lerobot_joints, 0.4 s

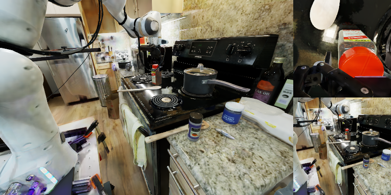R joints 34 30 -7 -87 4 118 17, 616 332 157, 0 0 -100, -18 98 0, 88. Camera 197 -389 356, 37 81 -45, 89 -44 -7
{"j1.pos": 34.0, "j2.pos": 30.4, "j3.pos": -7.0, "j4.pos": -87.1, "j5.pos": 3.9, "j6.pos": 117.9, "j7.pos": 16.8, "grip.pos": 100}

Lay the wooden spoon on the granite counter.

{"j1.pos": 36.4, "j2.pos": 16.5, "j3.pos": -7.8, "j4.pos": -102.2, "j5.pos": 2.3, "j6.pos": 119.3, "j7.pos": 23.4, "grip.pos": 95}
